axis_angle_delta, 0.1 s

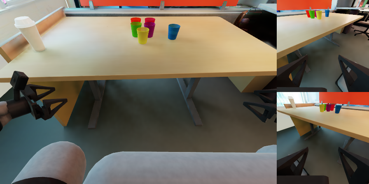R 369 -366 20, 76 57 -31, 61 -79 1, 89. L 376 357 18, 74 -60 -31, -62 -78 1, 89. Base. Camera 64 56 363, 69 0 -72, 1 -100 1

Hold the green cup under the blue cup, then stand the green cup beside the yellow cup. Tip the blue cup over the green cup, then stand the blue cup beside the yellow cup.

right position: 0.1 0.1 1.2; rotation: 0.42 0.88 -0.20 0.5; gripper: 9.0
left position: 0.1 -0.1 1.5; rotation: 0.17 0.97 -0.18 0.3
base: 0.0 0.0 0.0
